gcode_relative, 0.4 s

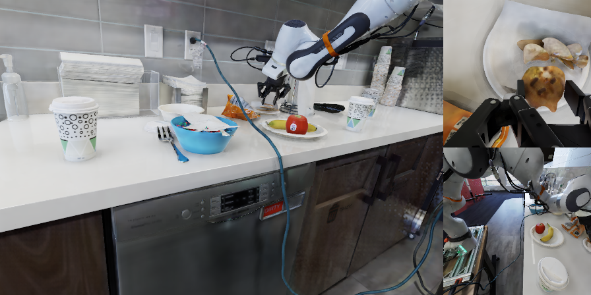R 780 -272 59, 35 -36 -87, -70 -71 1, 49. Camera 254 735 247, 56 -75 -35, -78 -62 9

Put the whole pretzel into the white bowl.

G91 G1 X0.7 Y0.3 Z0.8 A0.0 B0.0 C0.0 S48.5
